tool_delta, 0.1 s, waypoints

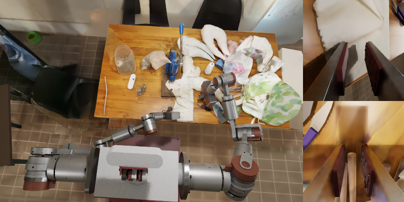R 367 1298 443, 1 100 0, -19 1 98, 16. L 168 1285 331, 66 71 24, 75 -64 -18, 17. Camera 1312, 0 95 32, 100 0 0

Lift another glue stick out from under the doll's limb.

R498500500500500499499 L500500499500500500499
